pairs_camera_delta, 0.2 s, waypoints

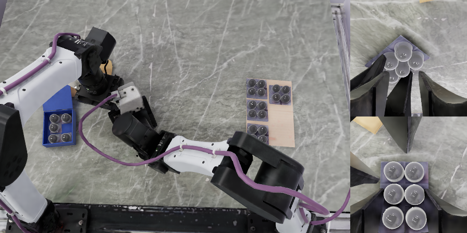R -126 -2 848, -39 -55 74, 89 -43 15, 50. L -161 -37 823, 2 33 94, 30 -90 31, 36. Camera 833, 1 -33 -94

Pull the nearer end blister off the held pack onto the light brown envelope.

R: position x=-1 y=-1 z=-2 rotation rx=+0.5 ry=+0.0 rz=+0.4 grip=-5 | L: position x=+0 y=+4 z=+8 rotation rx=-0.6 ry=-1.6 rz=+0.0 grip=+1
